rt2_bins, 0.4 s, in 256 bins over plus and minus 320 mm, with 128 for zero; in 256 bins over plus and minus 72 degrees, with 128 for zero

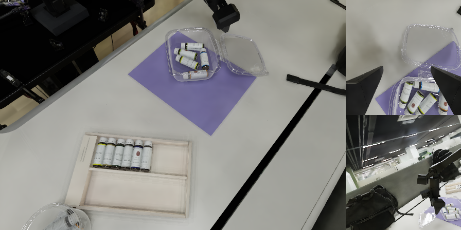R 473 288 106, 22 30 -93, 83 -56 1, 85. Camera 730 -216 544, -30 33 -89, 74 67 0

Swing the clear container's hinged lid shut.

0 137 137 117 113 100 146 1
